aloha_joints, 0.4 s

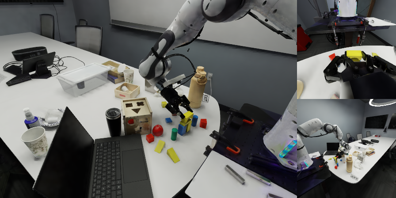R joints -6 62 0 -87 2 84 0, 381 -22 114, -90 13 -43, 13 99 1, 61. Camera 120 598 609, 54 -65 -54, -76 -65 2
[-0.097, 1.077, -0.002, -1.517, 0.031, 1.472, 0.003, 0.69]

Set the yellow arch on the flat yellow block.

[-0.095, 1.086, -0.004, -1.505, 0.034, 1.468, 0.007, 0.24]
